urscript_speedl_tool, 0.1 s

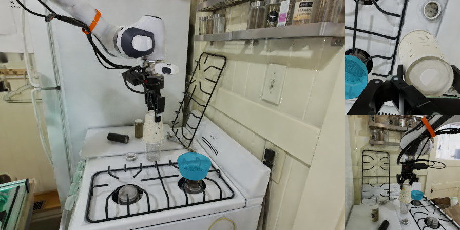R -59 266 722, 2 100 1, -46 0 89, 65. Camera 478, 1 33 94, 100 -4 0

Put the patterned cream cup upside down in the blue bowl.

speedl(in_tool([-0.001, -0.001, 0.020, 0.00, 0.00, 0.00]), a=5)
rq_move(64)
